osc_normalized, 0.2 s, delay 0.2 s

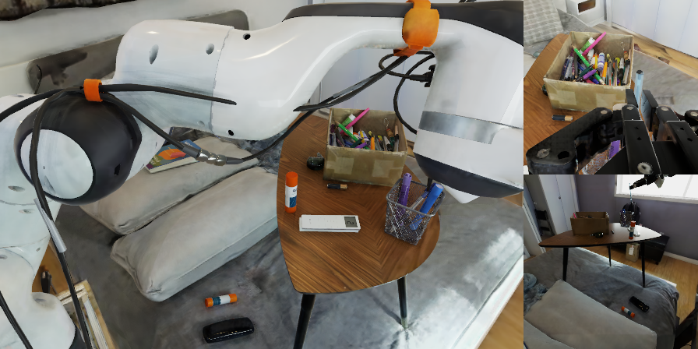R 713 -257 262, 59 70 -41, 76 -65 -1, 7. Camera 131 -523 575, 47 66 -58, 81 -59 -2

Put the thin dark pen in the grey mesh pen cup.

[0.024, -0.016, -0.025, 0.021, 0.006, -0.016, 1.00]
